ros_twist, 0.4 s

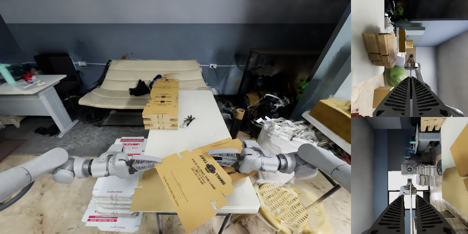R 423 -120 252, 12 99 1, 1 1 -100, 29. L 401 91 247, 9 -100 -1, 0 -1 100, 1. Base. Camera 52 25 716, 81 0 -59, 0 -100 0

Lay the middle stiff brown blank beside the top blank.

right_twist: {linear: {x: -0.026, y: -0.133, z: 0.022}, angular: {x: 0.03, y: -0.07, z: -0.61}}
right_gripper: {position: 0.036}
left_twist: {linear: {x: 0.030, y: 0.058, z: 0.014}, angular: {x: -0.01, y: 0.00, z: 0.23}}
left_gripper: {position: 0.000}
cmd_vel: {linear: {x: 0.000, y: 0.000}, angular: {z: 0.004}}
